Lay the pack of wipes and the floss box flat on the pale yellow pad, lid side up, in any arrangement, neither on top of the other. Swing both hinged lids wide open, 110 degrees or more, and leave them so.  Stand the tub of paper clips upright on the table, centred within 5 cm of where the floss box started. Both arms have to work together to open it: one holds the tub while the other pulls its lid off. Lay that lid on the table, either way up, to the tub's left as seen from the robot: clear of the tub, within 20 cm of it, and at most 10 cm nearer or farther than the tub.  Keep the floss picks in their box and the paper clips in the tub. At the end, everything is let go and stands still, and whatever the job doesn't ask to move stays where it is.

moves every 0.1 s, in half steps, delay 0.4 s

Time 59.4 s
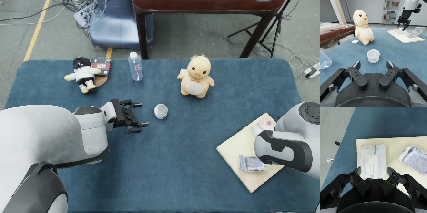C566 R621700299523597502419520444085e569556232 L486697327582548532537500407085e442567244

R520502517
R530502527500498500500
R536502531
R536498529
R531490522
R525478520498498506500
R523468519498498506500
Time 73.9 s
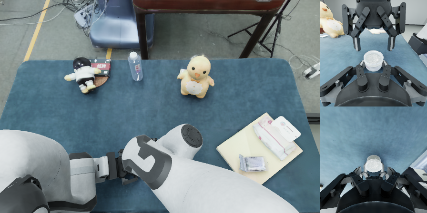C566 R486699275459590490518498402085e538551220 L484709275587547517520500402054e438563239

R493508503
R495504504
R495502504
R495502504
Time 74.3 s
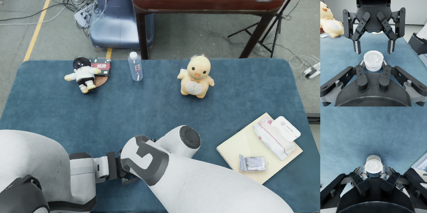C566 R485701275459590490518498402085e537552221 L484709275586547517520500402054e438563239

R496502502
R497502500
hold
hold
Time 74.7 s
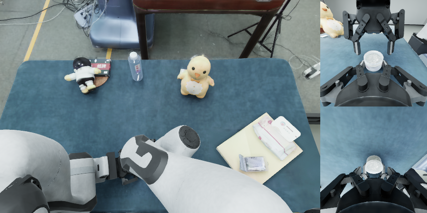C566 R485702275459591491519498402085e537553222 L484709275586547517520500402054e438563239

hold
hold
hold
hold
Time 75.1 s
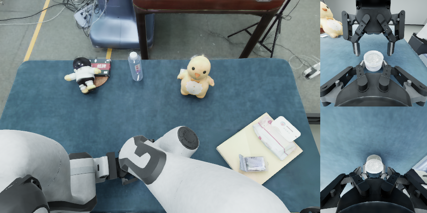C566 R484702275459591491520499402085e537553222 L484709275586547517520500402054e438563239

hold
hold
hold
hold
R500500500500500500460
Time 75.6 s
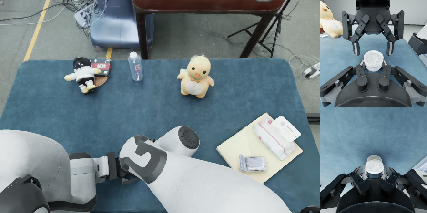C566 R484702275458591491520499402085e537553222 L484709275586547517520500402054e438563239

R500500500500500500460
R500500500500500500460
R500500500500500500460
R500502500500500500460
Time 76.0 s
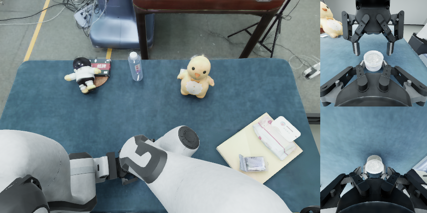C566 R484702275458591491520499402084e537553222 L484709275586547517520500402054e438563239

R500502500500500500460
R500502500500500500460
hold
hold
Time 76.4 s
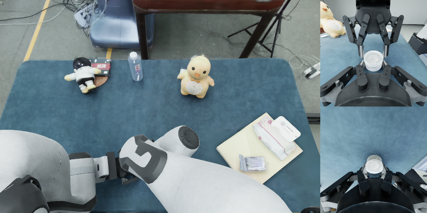C566 R484702275458590491520500402056e537553222 L484709275586547518520500402054e438563239

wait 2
R500480500
R500460500
R501438498
R501418498
R501420498 L502500497
R504430498 L505500496
R508448496 L508500496
R513468485 L507500497
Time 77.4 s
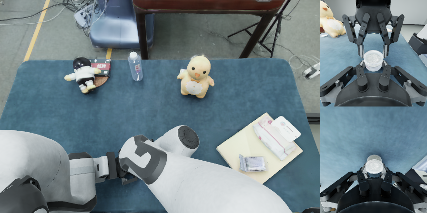C566 R484701275458590491521499402056e537552221 L483709275586548518520500402054e438563239

R517480480495500496490 L506500499
R517484480 L506500502
R512486487 L506500502
R506488492 L506500502
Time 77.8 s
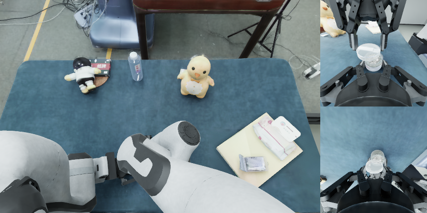C566 R482694278457590493520502402056e539550217 L483709275586548518520499402054e438563239

R502492497 L503500502
L502500504
R496502502 L501500506
R496504502 L500500507
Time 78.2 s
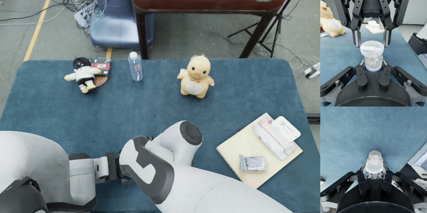C566 R484692275458590491520499402056e541549214 L483709274586548517520499402054e439563239

R496504502 L500500507
R496504502 L500500507
R496504502 L500500507
R496504502 L500500507
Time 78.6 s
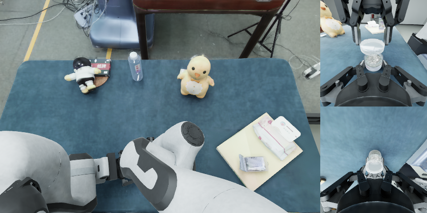C566 R484691275458590491520500402056e542548212 L484709274586548517520499402054e439563239

R496504502 L500500507
R498504503 L500500507
R498504503 L500500507
R499504504 L500500507
R498504503 L500500507
R498504503 L498500506
R498504503 L499500504
R498504503
R496504505
R496502505
R498500506
R499500504
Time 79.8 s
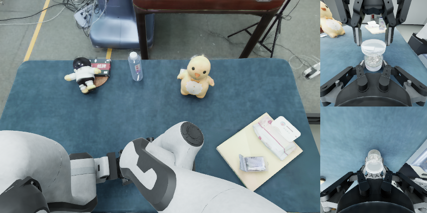C566 R484691275458590491520499402056e541548212 L484709275586547517520500402054e439563239

hold
hold
hold
hold
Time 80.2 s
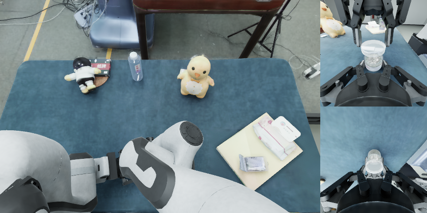C566 R484691275458590491520499402056e541548213 L484709275586547517520500402054e439563239

L500500500500500500531
L500500500500500500531
L498500499500500500531
L498500499500500500523
L498500499500500500510
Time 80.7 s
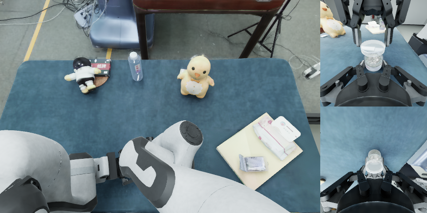C566 R484691275458590491520499402056e541549213 L484709275586547518520500402054e439563239

hold
hold
hold
hold
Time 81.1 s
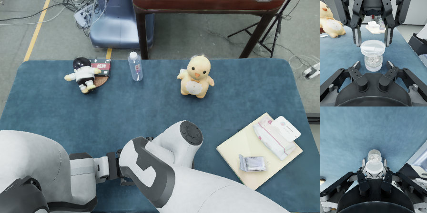C566 R484691275458590491520499402056e541549213 L484709275586547518520500402085e438563239

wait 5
L475486494
L448472490
L439464485
R477502498 L425452478
R455504497 L420440474
R440506498 L424434475
R424508499 L423430476
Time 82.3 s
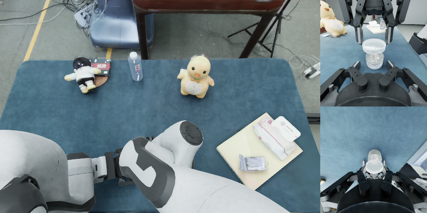C566 R484691275458590491520499402056e541549213 L481709275586547519521500402085e437563239

R417510502 L423430476
R418512504 L423432476
R422516505 L420434477
R425518508 L418434477
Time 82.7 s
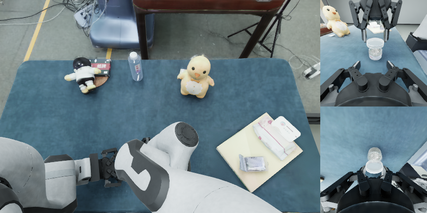C566 R480691275459591491521500402056e540549213 L468704274586547519521501402085e431560235

R428520507 L418436477
R438526507 L418436477
R446532506 L419436478
R454536506 L420438481
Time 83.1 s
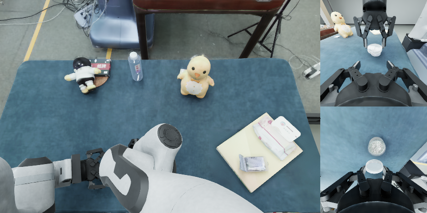C566 R470693274459591491522500402056e536551216 L456698272586547519521501402085e425555228

R465540507 L423442484
R473540507497506500490 L431448487
R478536506498506503490 L440454491
R481530506498506503490 L452462495495504504500
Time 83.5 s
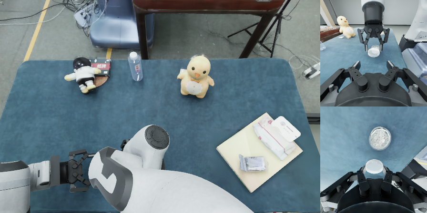C566 R463696274459591491522500403056e532553221 L442691270587546519521501402085e420552221

R481524506499504504490 L461468496495504504500
R481518506501504506490 L468472496495504504500
R483510507501504506490 L478476496495504504500
R483510507501504506490 L486480495495504504500
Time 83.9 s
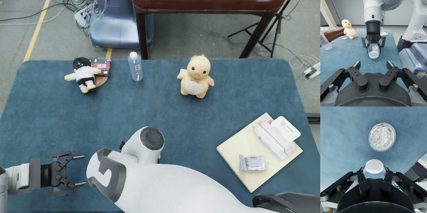C566 R462702274461591490522499402056e529557225 L432685268587546520522502402085e417550216

R483512507498504506490 L492482494495504504500
R484514508498504506490 L496484495496504502500
R484516508498502506490 L495484496496504502500
R484516508501502506490 L495486496496504502500
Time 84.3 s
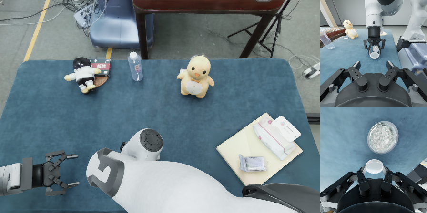C566 R461705274461592491521499402056e528559228 L428683268586546520522502402085e416550214

R484516508501504506490 L494486498
R484510508500504507490 L496488499
R484504508500504507490 L498492499
R486500509500504507490
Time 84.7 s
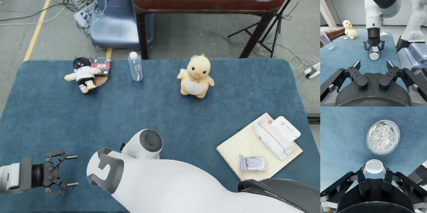C566 R461707274461592490522499402056e527560229 L428683267587546519521501402085e416549213

R486500509498504506490 L501504498
R486500509498504506490 L502506497
R486500509498504506490 L502506497
R489500509499502504490 L502506497
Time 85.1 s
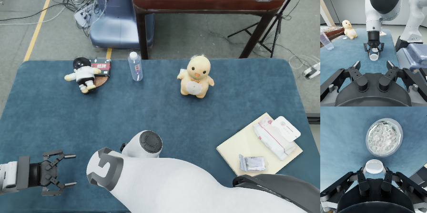C566 R461709273461592491522499402056e526561230 L427680267586547518520500402085e417549211

R494500505 L502506497
R496500502 L502506497
L502506497
L501506498
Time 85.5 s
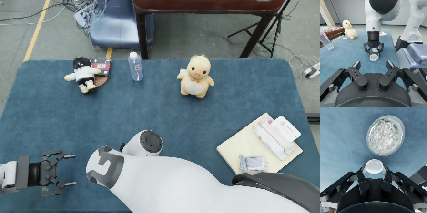C566 R460708274460591491520499402056e526561231 L427680268586547518520500402085e417549210

L500506500
L500506500
L499504502
L499504502
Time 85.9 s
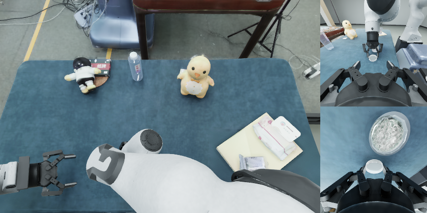C566 R459709275459591491520499402056e526562232 L427680267586547518520500402085e417549210

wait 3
L499502504
L499502504
L499502504
L499500504
L499500504
L499500504
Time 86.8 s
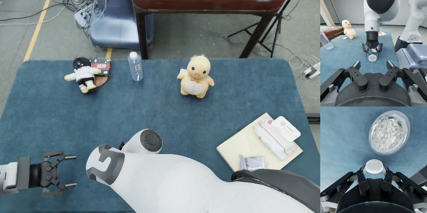C566 R459709275459591491520499402056e526562232 L427681267586547517520500402085e416549211

L499500504
R501498498500500500529 L499500504
R501498498500500500529
R501498498500500500529
R501498498500500500522
R501498498500500500510
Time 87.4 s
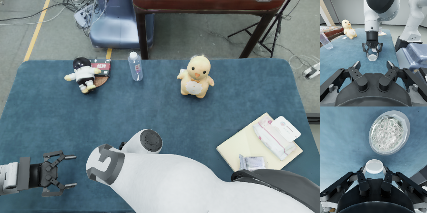C566 R459709275459591491520499402056e526562232 L427681267586547517520500402085e416549211

hold
hold
hold
hold
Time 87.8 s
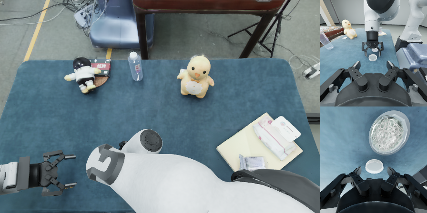C566 R459709275459591491520499402085e526562232 L427681267586547518520500402085e416549211

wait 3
R507466500
R514434501
R520404502
R527384500
R531378498
R535380493
R531418491
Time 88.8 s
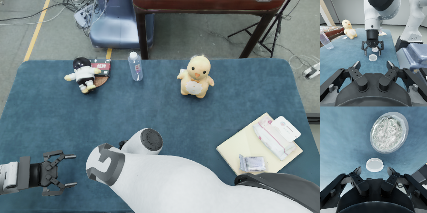C566 R459705275458590491520500402085e527560229 L427681267586547518520500402085e416549211

R524454490499502494500
R520486490497502493500
R516506492496500492500
R511512495496500492500
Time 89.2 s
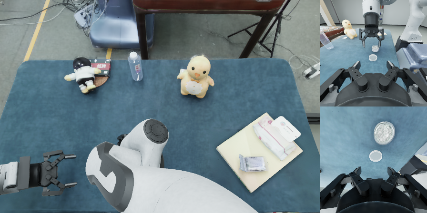C566 R461688277456589491521501402085e534552218 L427681267586547518520500402085e416549211

R510510500497500493500
R506508502
R503506502
R502506501
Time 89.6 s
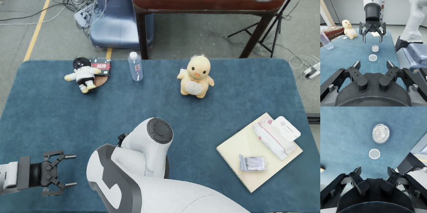C566 R463683276456589492520501402085e537549212 L427681267586547518520500402085e416549211

R499504502
R499504502
R499504502
R499504502
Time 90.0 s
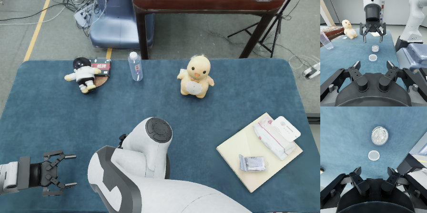C566 R464684275458590491520500402085e538549212 L427681267586547518520500402085e416549211

R498504503
R498502503
R498500503
R496498505
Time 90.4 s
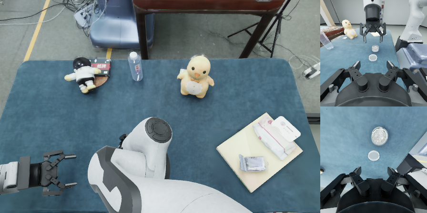C566 R464684275458590491520499402085e537549212 L427681267586547518520500402085e416549211

R496498505
R496498505
R496498505
R496498505
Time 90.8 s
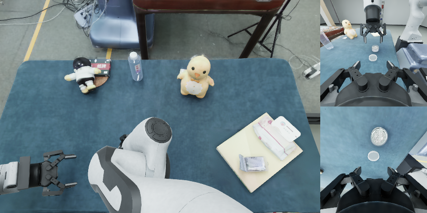C566 R464685275459591491520499402085e537549213 L427681267586547518520500402085e416549211

R498498503
hold
hold
hold
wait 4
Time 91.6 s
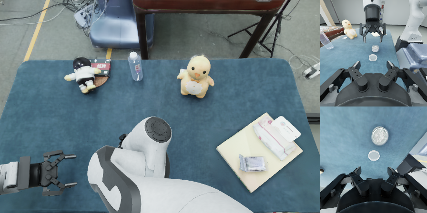C566 R464684276458590491520499402085e537549213 L427681267586547518520500402085e416549211

hold
hold
hold
hold
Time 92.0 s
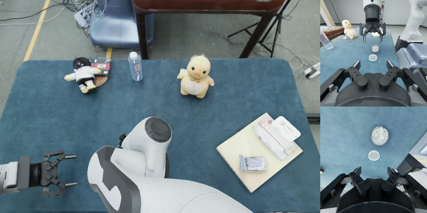C566 R464684276458590491520499402085e537549213 L427681267586547518520500402085e416549211

hold
hold
hold
hold
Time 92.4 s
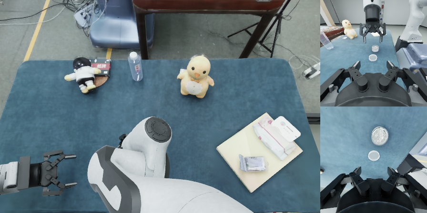C566 R464684276458590491520499402085e537549213 L427681267586547518520500402085e416549211

done
